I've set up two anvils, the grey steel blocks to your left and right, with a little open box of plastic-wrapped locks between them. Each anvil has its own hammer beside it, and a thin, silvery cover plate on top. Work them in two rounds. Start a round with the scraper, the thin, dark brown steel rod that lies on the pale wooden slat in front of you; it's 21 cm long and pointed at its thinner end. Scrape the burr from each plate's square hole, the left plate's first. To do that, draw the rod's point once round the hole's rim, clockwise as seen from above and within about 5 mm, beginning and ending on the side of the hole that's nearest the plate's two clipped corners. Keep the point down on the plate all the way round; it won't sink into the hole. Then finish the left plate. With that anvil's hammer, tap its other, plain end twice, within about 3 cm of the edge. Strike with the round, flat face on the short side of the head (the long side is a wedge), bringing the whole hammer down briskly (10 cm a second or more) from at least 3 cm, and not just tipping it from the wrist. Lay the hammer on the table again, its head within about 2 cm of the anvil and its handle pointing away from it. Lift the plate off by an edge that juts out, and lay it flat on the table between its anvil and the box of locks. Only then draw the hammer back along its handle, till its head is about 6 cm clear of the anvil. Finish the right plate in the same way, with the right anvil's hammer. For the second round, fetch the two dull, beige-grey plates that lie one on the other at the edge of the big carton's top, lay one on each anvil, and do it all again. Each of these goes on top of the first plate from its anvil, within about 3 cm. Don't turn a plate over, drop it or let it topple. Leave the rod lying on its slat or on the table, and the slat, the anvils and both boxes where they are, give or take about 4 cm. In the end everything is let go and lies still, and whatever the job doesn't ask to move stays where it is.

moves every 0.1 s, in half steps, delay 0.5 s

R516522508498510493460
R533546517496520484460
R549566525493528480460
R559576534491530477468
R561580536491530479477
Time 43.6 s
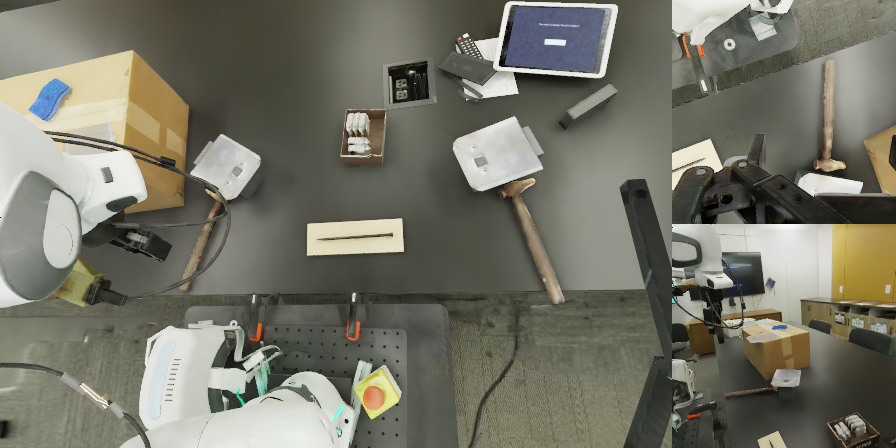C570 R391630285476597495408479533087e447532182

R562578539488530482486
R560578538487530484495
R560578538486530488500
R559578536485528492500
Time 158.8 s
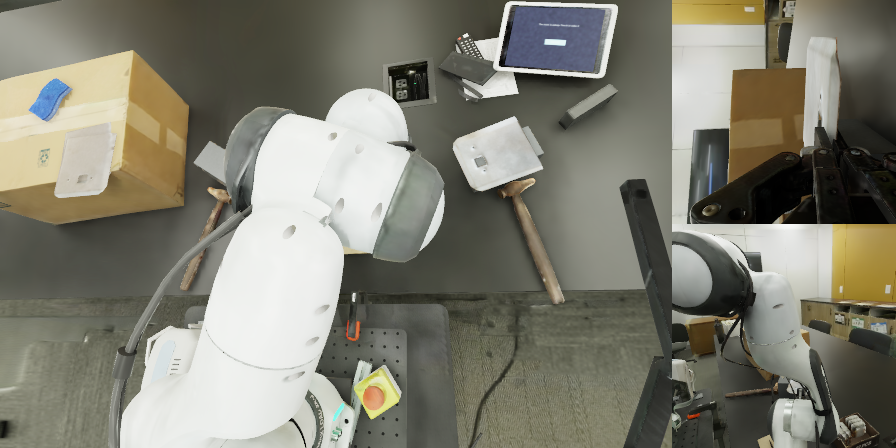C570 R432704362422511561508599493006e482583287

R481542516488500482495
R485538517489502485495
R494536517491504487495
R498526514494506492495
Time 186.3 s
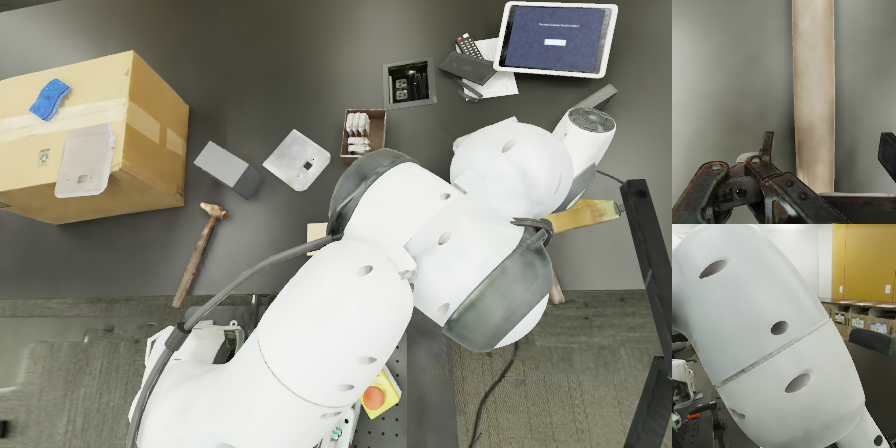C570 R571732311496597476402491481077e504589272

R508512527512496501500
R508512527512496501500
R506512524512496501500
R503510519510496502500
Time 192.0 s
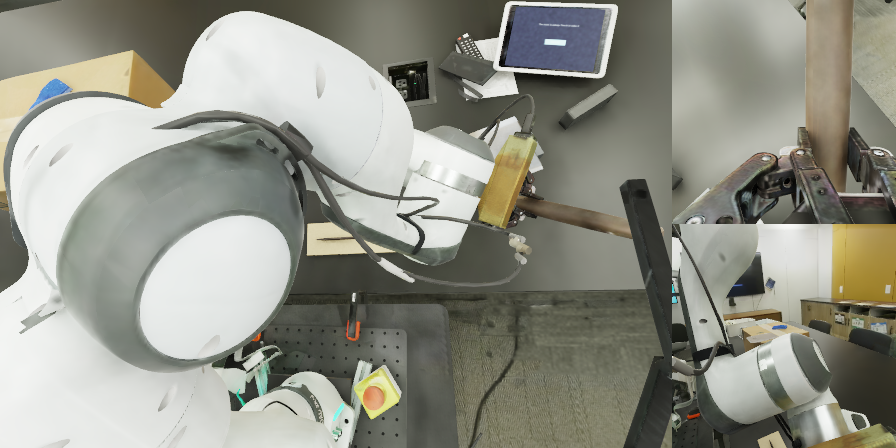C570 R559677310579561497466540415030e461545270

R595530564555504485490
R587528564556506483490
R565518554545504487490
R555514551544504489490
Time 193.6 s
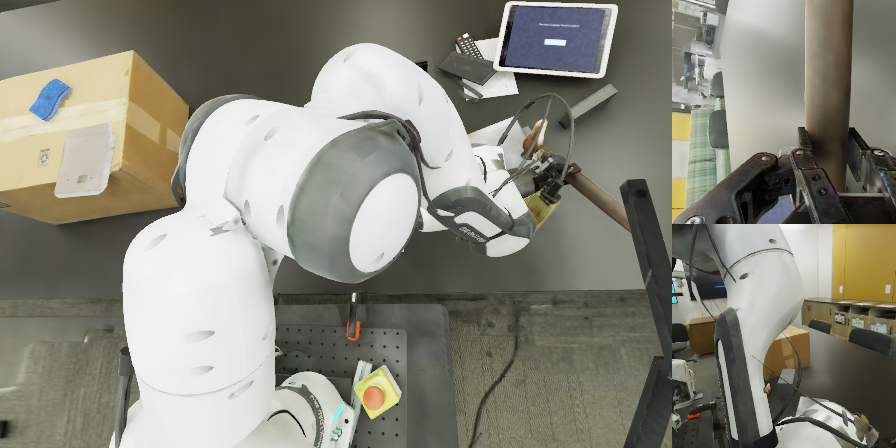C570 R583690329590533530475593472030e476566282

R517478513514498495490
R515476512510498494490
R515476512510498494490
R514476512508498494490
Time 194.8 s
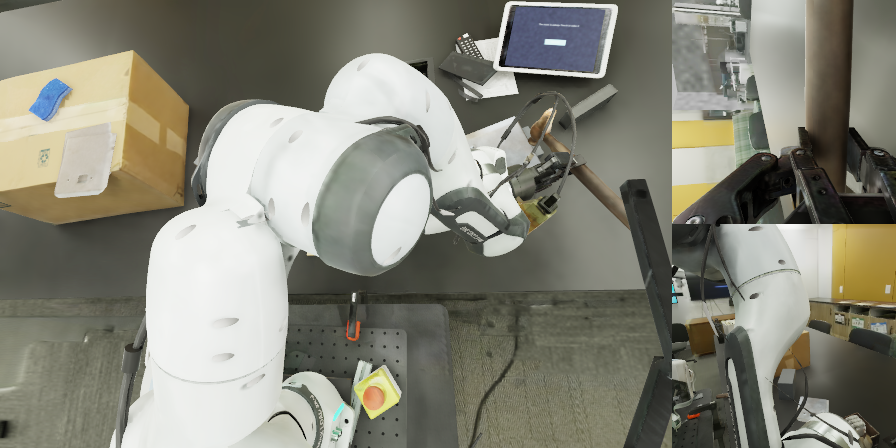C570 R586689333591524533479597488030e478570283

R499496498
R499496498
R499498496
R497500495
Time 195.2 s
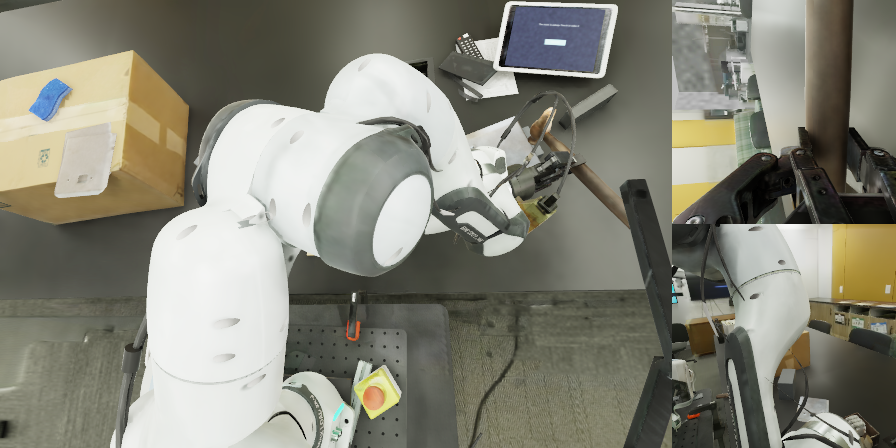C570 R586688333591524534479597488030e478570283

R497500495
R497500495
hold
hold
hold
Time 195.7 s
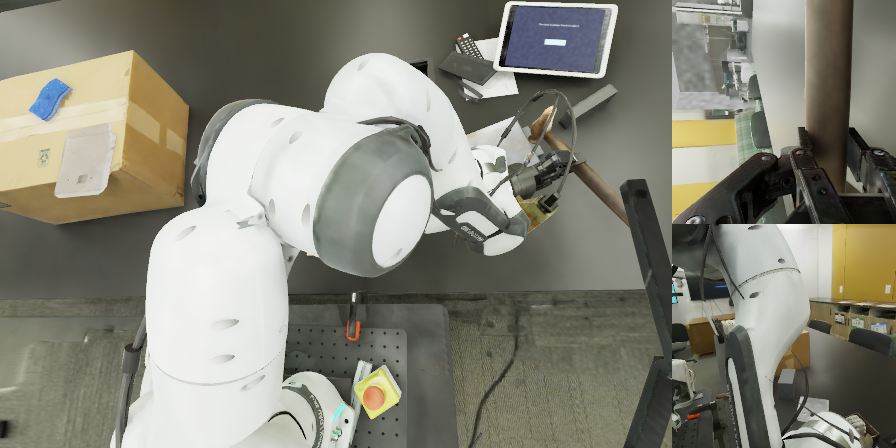C570 R586688333591524534479597488030e478569283

hold
hold
hold
R500530502
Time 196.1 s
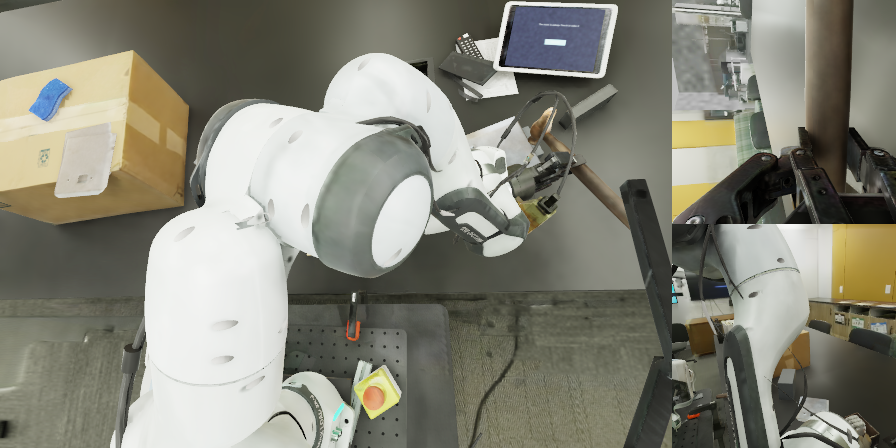C570 R585688333591524533479597488030e478570283

R498558501
R500586502
R503608503
R509620504
R515624508
R516546508
R516468508
R509408506
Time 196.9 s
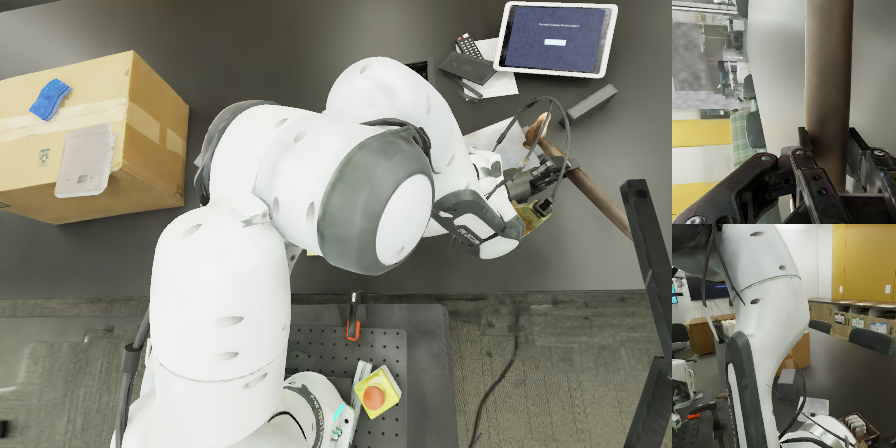C570 R583696332591525534478597486030e480574285

R507366504
R500420498
R492490492495500505490
R486556490493500504490
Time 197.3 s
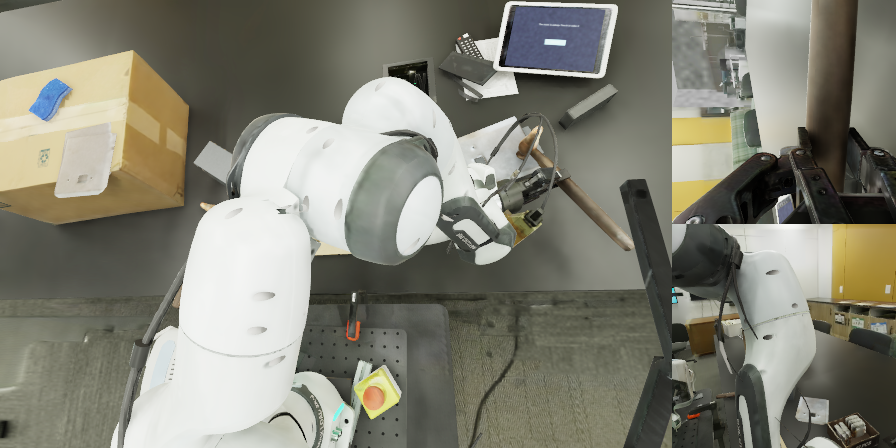C570 R584702332591523535480597488030e481578286

R488602491493500502490
R495620497
R503624503
R513624507
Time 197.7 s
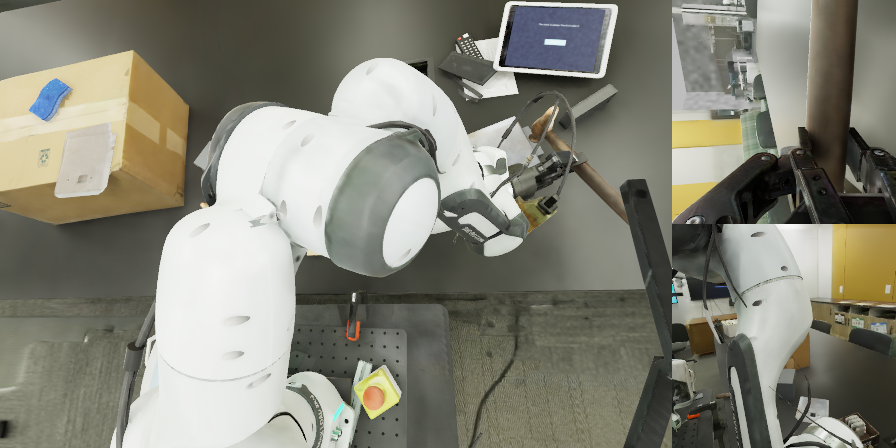C570 R586688333591522534480598490030e480572284

R516544508
R517466506
R510430502
R506408500
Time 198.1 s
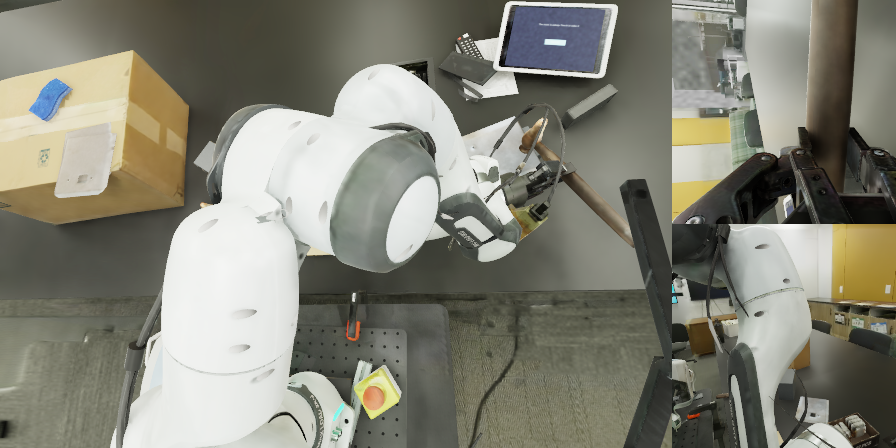C570 R583701332590525535479597486030e481576285

R501408494484502506490
R494416492471502509490
R485438488458502512490
R479456484451502512490
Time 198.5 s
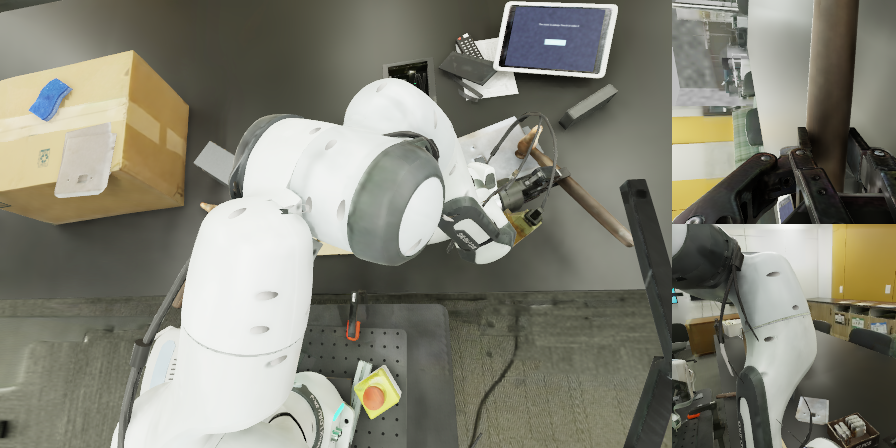C570 R585701333591522535481598489031e481579286

R467470477447504515490
R459478473446504517490
R447482466446504519490
R438480461447502522490
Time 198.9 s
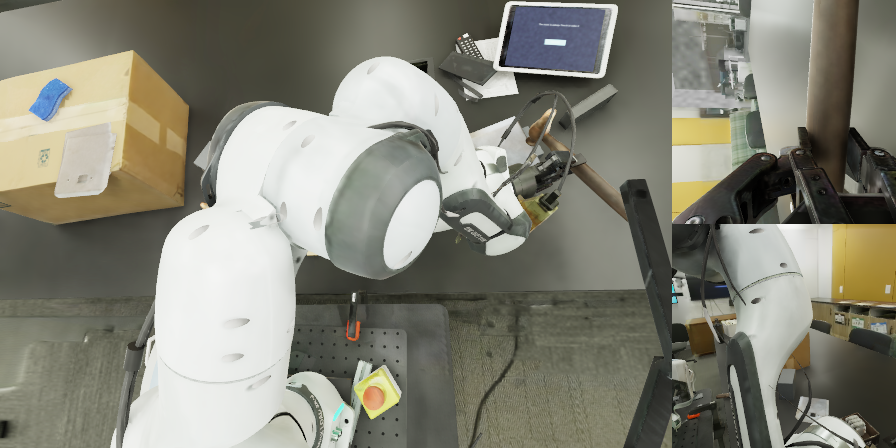C570 R586687334591527532479596480031e479569282

R429484453448504524490
R427484446450504526490
R433490439453508529490
R438496437455510532490
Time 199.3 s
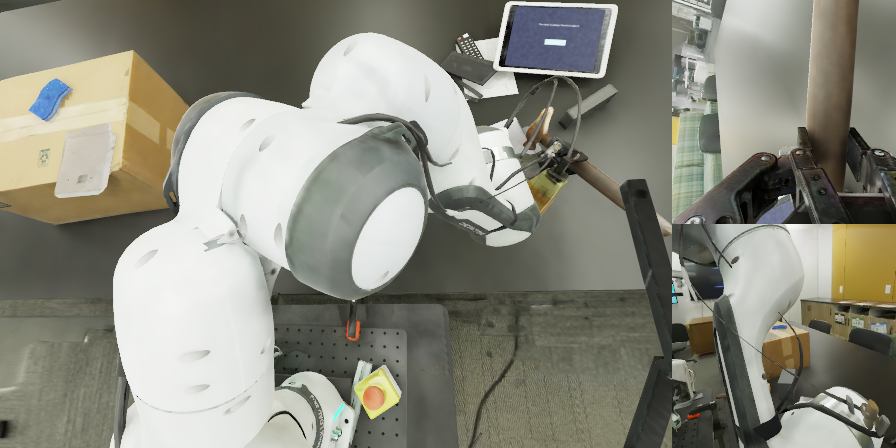C570 R582683330589541522471585456031e476560278

R457506433457514532490
R472514433459516533490
R493528438462518534490
R509538440466520535490
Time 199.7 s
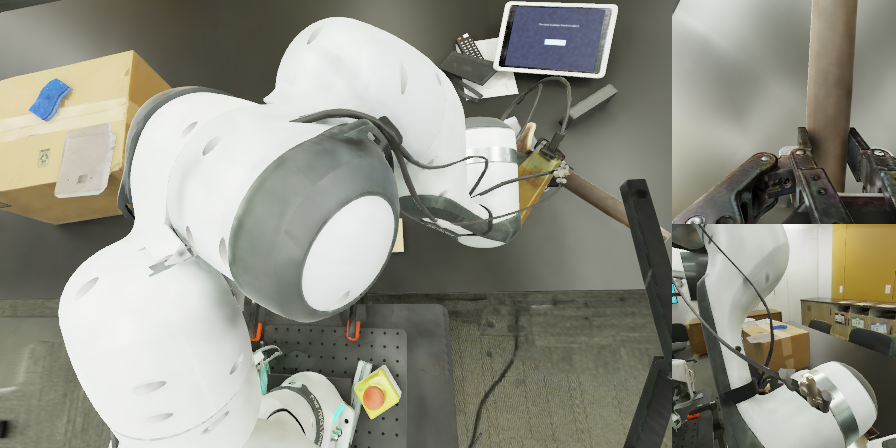C570 R572682320582557503458564436031e472553274

R524550446470524536490
R535562453476526539490
R540578471483526541490
R543590484489526543490
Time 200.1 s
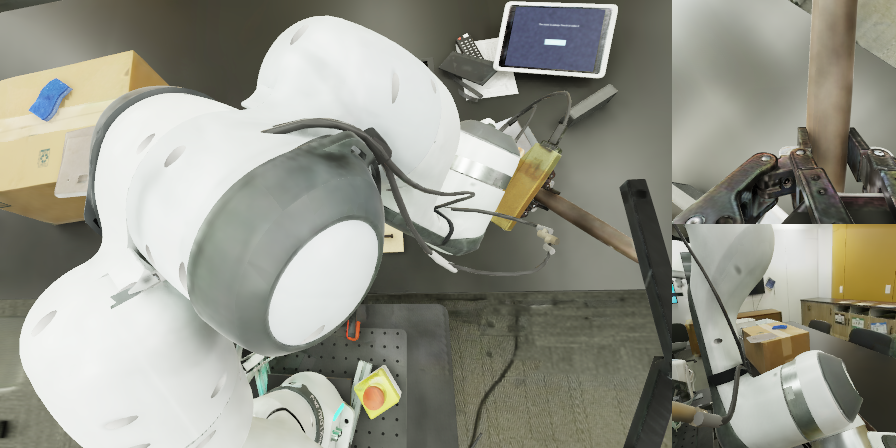C570 R567685308571568482443541429031e472550271

R541602500497526543490
R536608511504528542490
R533608525510530540490
R529606532515532537490
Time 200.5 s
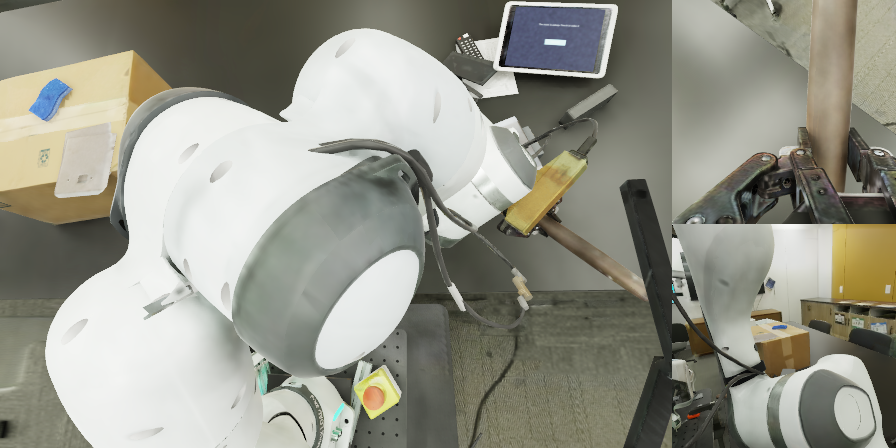C570 R569692297551578464426518435030e480553269

R526600544523534533490
R522596551526536529490
R518590560527538523490
R514586568526540519490
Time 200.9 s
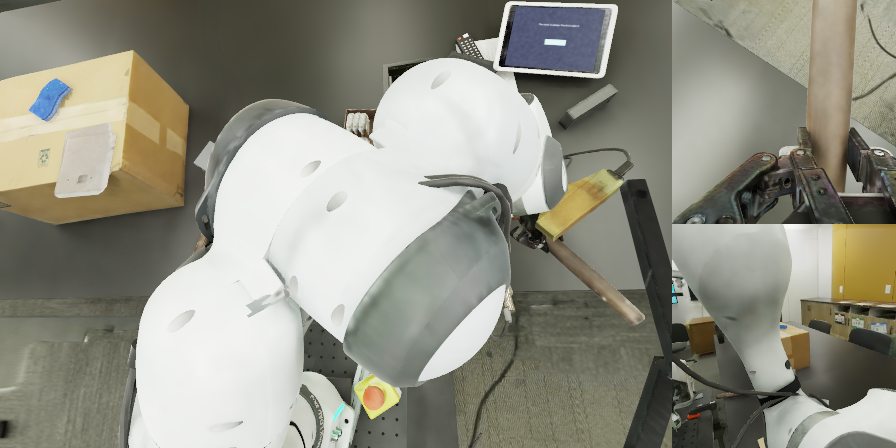C570 R571703294530586458416503446030e491560268

R509582577519530513490
R505576578514520510490
R502568573509512506490
R502560566505508503490
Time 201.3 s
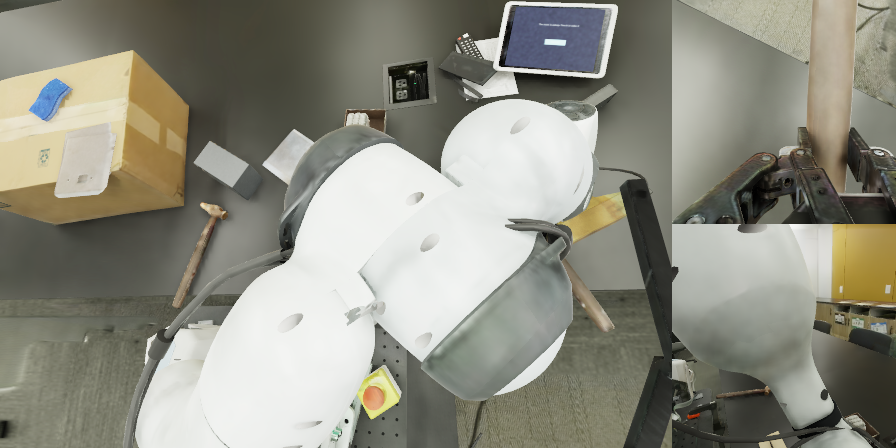C570 R573715297507594466407494464030e502571266

R504552557504508501490
R506544549504508501490
R506538543502508499490
R505532536502508499490
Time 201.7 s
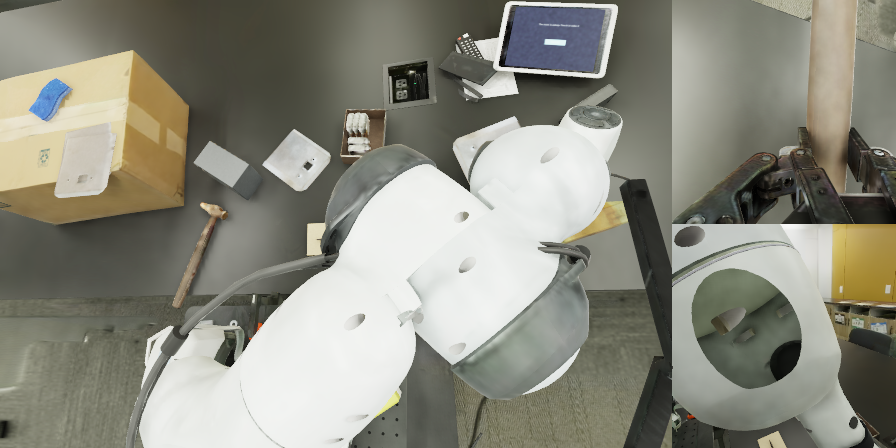C570 R572723305500596471405491471030e506579266

R504532534502508499490
R501532535502508500490
R501532535502508500490
R501532535502508500490
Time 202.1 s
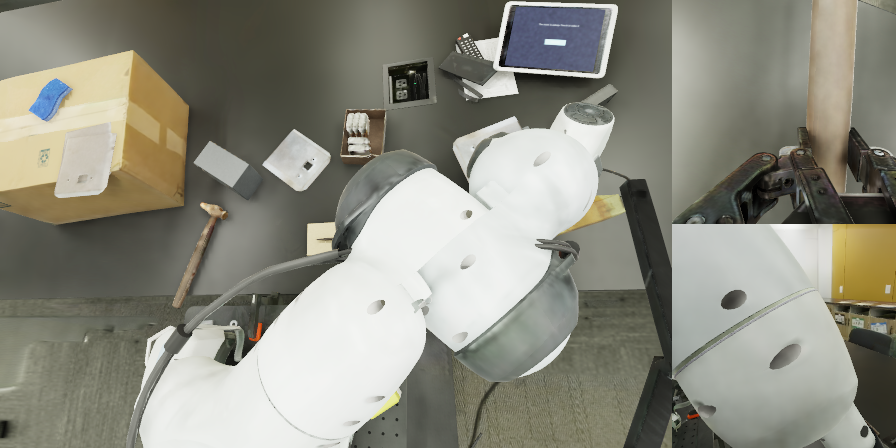C570 R572727309500596472405491471030e507584268

R500530531502508499490
R501526527502508499490
R502524523502508499490
R502520523502508499490
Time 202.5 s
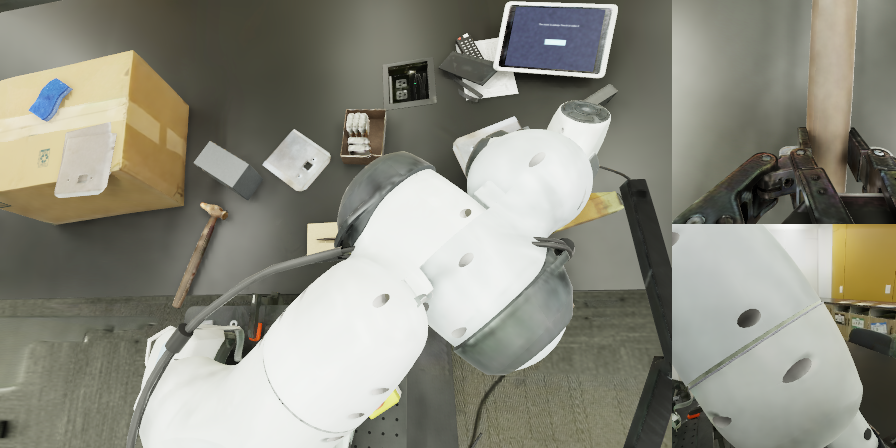C570 R572728310499596472405491471030e507586268

R503520521502508499490
R503520521502508499490
R503518519500506498490
R505514514
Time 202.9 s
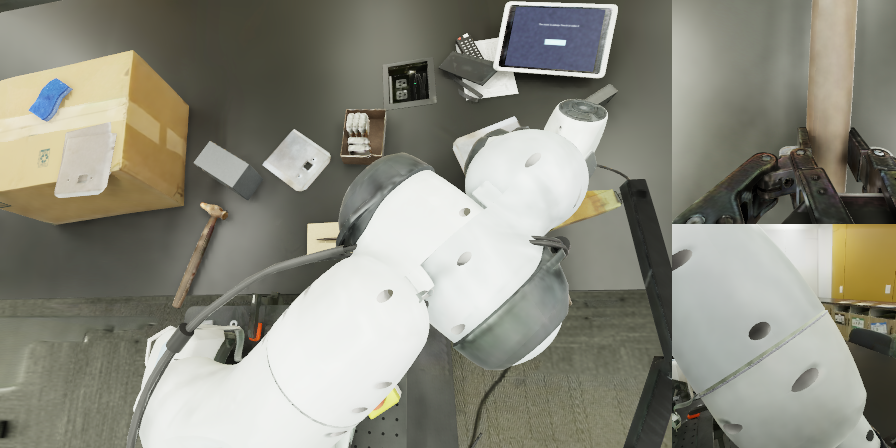C570 R571729312499596472405491471030e507587269

R507506506
R506500500
R505496497
R503494497
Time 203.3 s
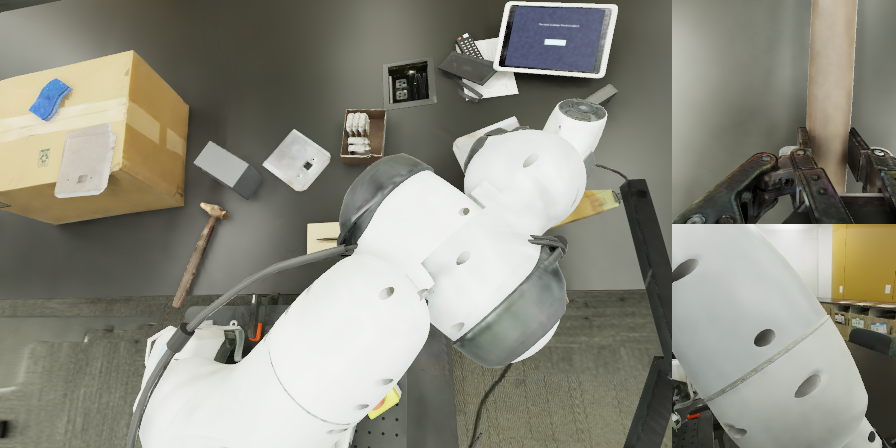C570 R571732314499596473404491473030e507589270

R499496496
R497498497
R497498497
R496498499
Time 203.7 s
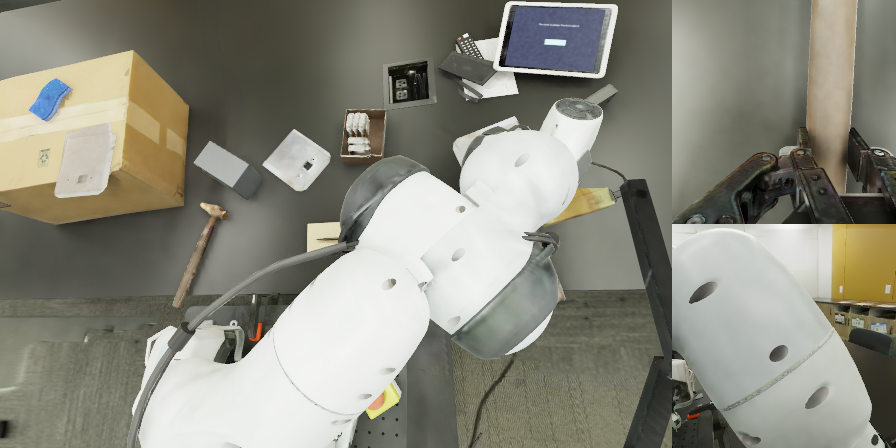C570 R572733315499596473404492474030e507591271

R496498499
R496498499
R497498497
R497498497
R496508499
R496518501
R496522501
R498524501
R501520504502500500524
R505514505502500500524
R508510508502500499524
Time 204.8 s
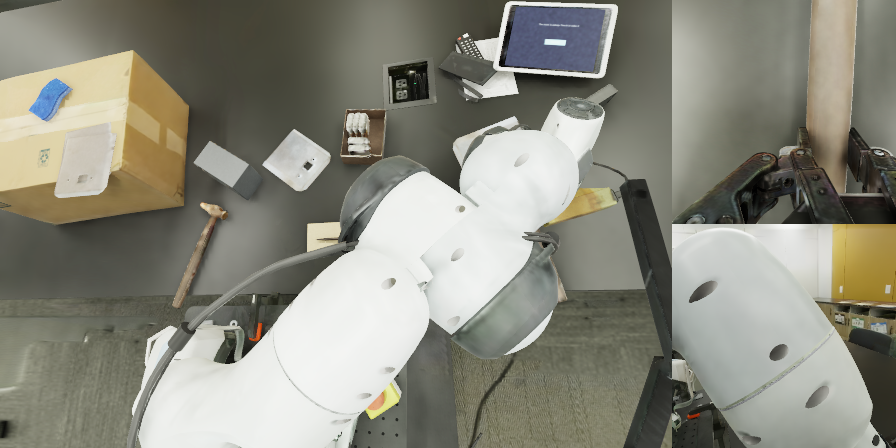C570 R572733315499596472404492474030e507592271

R506510508502500499517
R503512503502500500508
R501514502
R501514502
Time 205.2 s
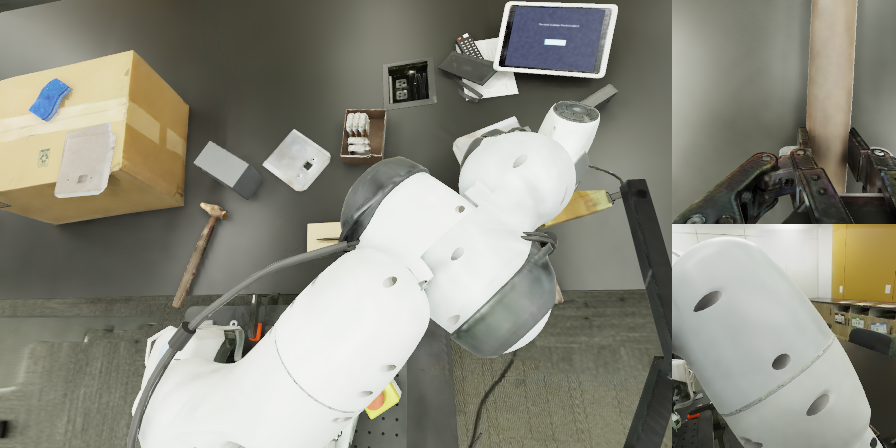C570 R571734314499596472404491474038e507592271

R501514502
R501512502
R503510503
R503506503
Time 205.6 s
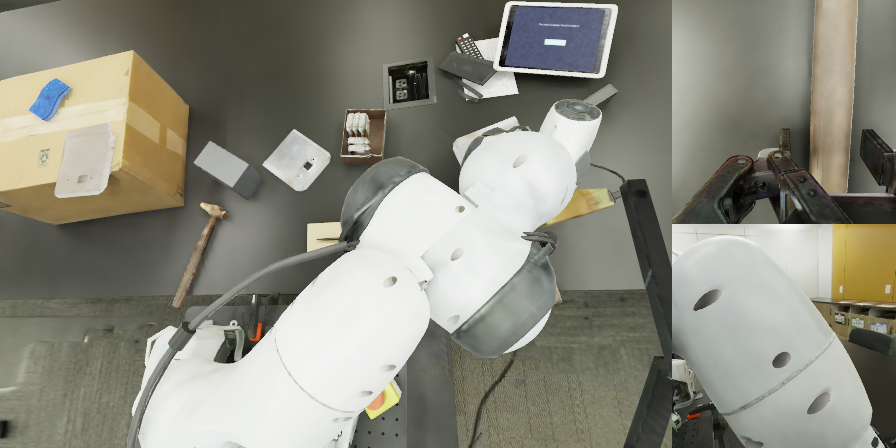C570 R571734315499596472404491474055e507593271

R503502503
R505464503
R506426501
R502400500500496500492
R493380496498492500492
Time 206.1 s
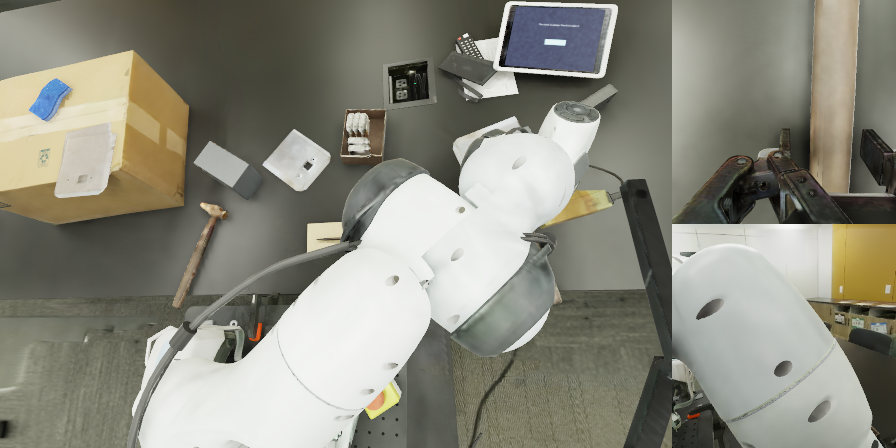C570 R571735315499596472404491474055e507594271

R474378489494488499494
R457382483493486496500
R441390481488482491500
R432396476483480485500
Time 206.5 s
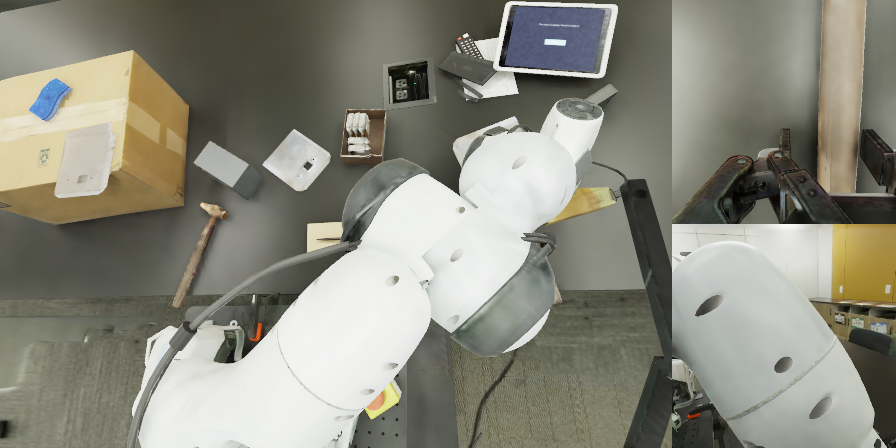C570 R574731317501596473404493474053e506591271

R426402475481480477500
R422406474483484471500
R417410477486484465500
R417414479489484462500
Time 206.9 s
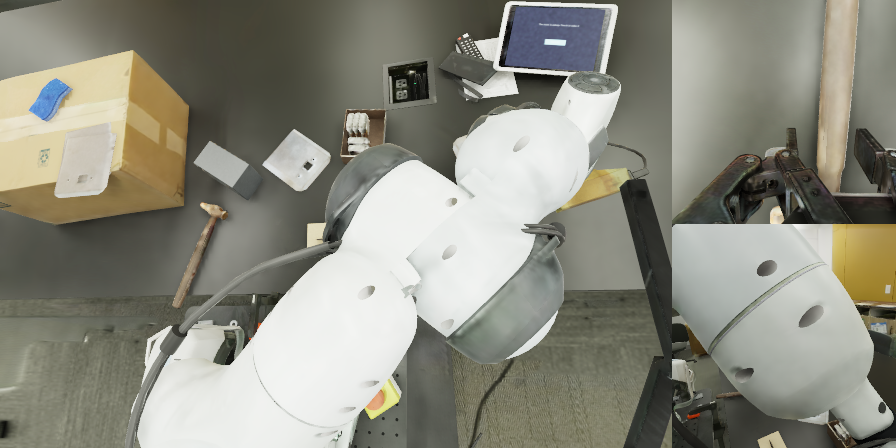C570 R573716319504596474405495469046e502580271

R414418482494484457500
R411424484499484456500
R408432489508484454500
R405438492511484455500
